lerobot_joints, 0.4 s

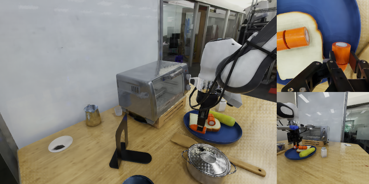R joints 16 5 -12 -146 5 153 -15, 457 25 50, 0 1 -100, -24 97 1, 31. Camera 307 530 422, 66 -63 -41, -70 -71 -3
{"j1.pos": 15.7, "j2.pos": 5.1, "j3.pos": -12.1, "j4.pos": -146.0, "j5.pos": 4.9, "j6.pos": 152.6, "j7.pos": -15.0, "grip.pos": 35}

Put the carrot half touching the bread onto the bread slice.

{"j1.pos": 14.2, "j2.pos": 2.8, "j3.pos": -13.8, "j4.pos": -143.4, "j5.pos": 1.8, "j6.pos": 147.4, "j7.pos": 14.9, "grip.pos": 0}
